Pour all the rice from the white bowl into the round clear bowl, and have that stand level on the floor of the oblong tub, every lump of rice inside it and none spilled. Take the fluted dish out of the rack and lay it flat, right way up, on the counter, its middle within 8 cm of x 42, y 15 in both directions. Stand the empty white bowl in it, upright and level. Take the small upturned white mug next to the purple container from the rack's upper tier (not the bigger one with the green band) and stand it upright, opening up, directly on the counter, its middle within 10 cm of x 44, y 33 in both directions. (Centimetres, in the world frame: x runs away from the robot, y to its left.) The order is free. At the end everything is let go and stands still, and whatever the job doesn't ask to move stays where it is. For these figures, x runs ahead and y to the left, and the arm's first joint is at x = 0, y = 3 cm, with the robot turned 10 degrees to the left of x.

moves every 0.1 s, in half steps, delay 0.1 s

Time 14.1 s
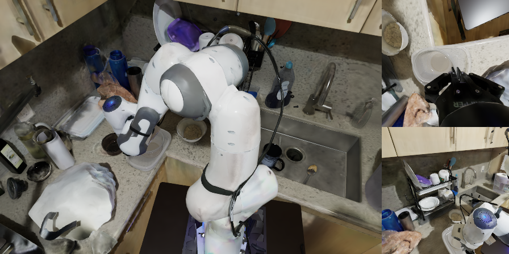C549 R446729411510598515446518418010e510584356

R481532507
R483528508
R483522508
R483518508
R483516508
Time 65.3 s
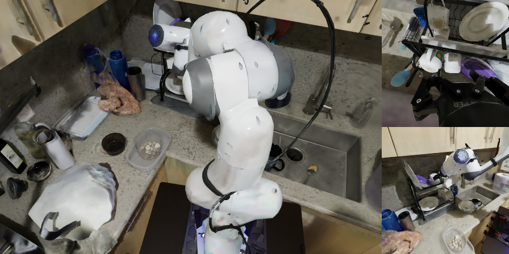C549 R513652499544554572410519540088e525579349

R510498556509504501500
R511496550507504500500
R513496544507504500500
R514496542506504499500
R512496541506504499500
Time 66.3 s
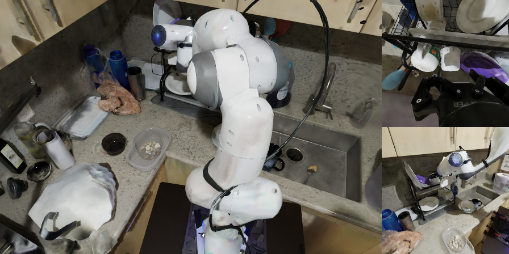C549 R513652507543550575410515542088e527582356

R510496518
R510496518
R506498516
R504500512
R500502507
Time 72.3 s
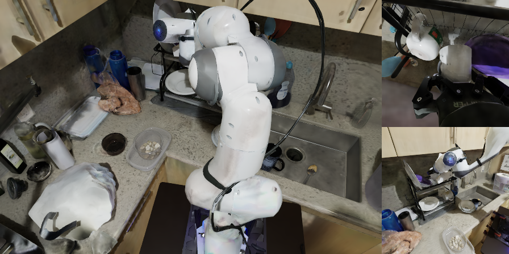C549 R519643516548541577412521543082e528584362

R508492465
R505492473
R505490473
R505486477
R503486483
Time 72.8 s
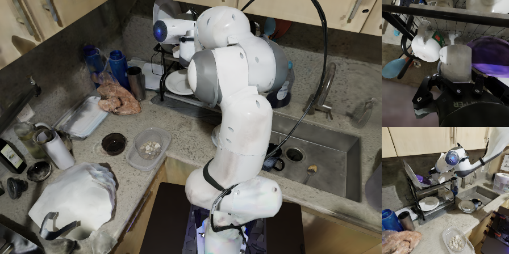C549 R519643513548542576413520544082e527583358

R502492489
R502498497
hold
R501504506
R498502506
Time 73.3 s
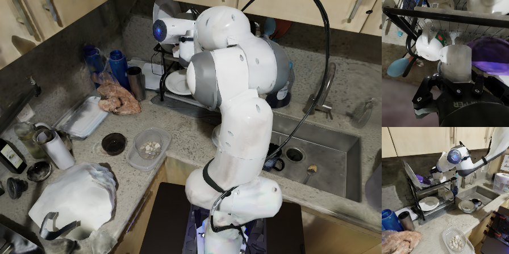C549 R520642511549542576413520545082e527582356

R498502506
R497502505
R497502505
R497502505
R497502505
R497502505
R485502479
R476500452
R465500424
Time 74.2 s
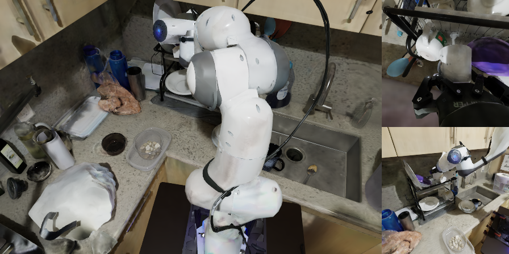C549 R519642510549543576413520544082e527581355

R463496401
R463490387
R478488403
R482488401506504499490
R484492398506504499490
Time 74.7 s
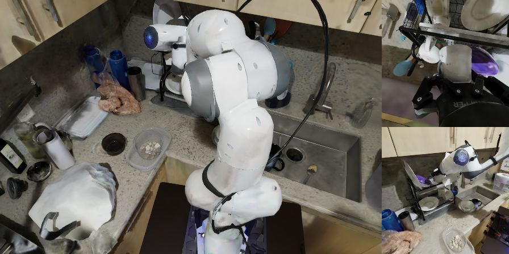C549 R510642497546544577411521542082e524578345

R480494390506506499490
R485494408506506499490
R484502405500502496490
R486510403494500494490
R483520397491498492490
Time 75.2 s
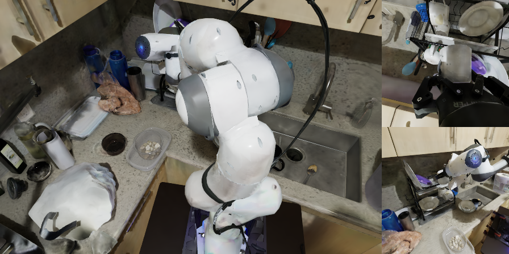C549 R505644483546545577411522540082e522577333

R490512418494498491490
R496528436484492488490
R500546451474486481490
R502566463465482480490
R503578473461478480490
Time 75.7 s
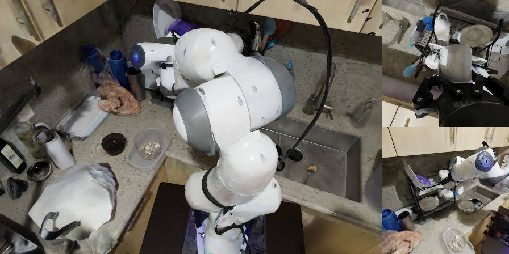C549 R502650473544551574411531532082e521576327

R503582481459476479490
R501586487456474479490
R499590490456474479490
R498590492456474479490
R495590492456474479490
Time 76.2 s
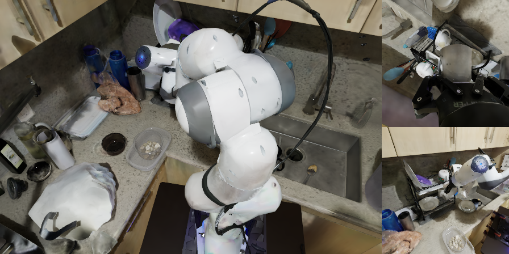C549 R502668470541566564413549504082e522577333

R494590494456474479490
R492586497456474479490
R493584500456476479490
R494584501456476479490
R496584502457476478490
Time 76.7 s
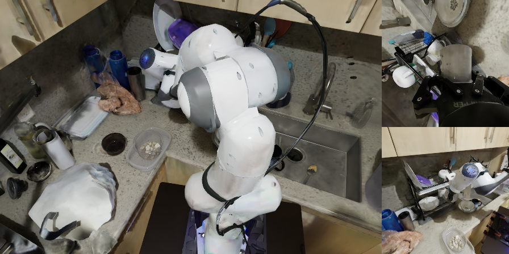C549 R501683467539576552420556477082e522578342

R496584502456476477490
R497584501456478477490
R496584502456478477490
R496584502456478477490
R494584501456478477490
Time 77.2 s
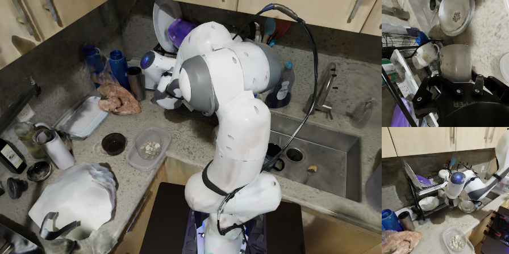C549 R501699466541584536434555449082e522582355

R494584501456478477490
R493584500456478477490
R493584500456476477490
R493584500454476476490
R493584500454478476490
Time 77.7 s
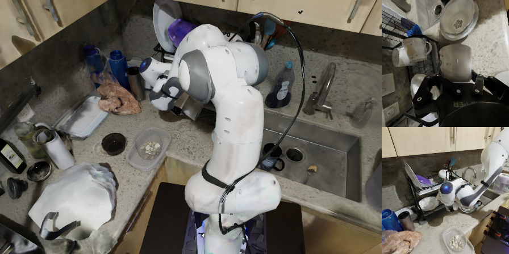C549 R501716464548586520451545425082e521590370

R493584500454478476490
R493586500456478477490
R493560503469486482490
R495554504480492487490
R500544504488496490490
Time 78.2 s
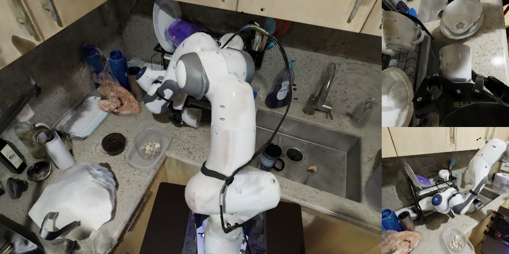C549 R499731463555583506468527409082e518601384

R504540505490498489490
R507534504493498489490
R506520506498500489490
R506516506500500488490
R507512507502500489490
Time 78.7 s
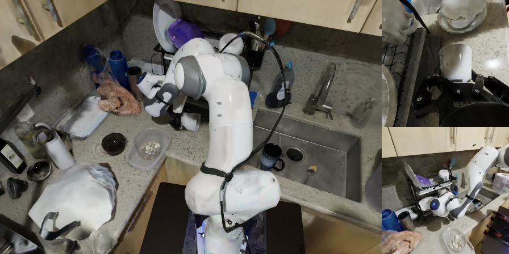C549 R498740463555583501470521407082e517607389

R509510508502500489490
R509512508502500489490
R509512508504500490490
R507510507504500490490
R508508505504500490490
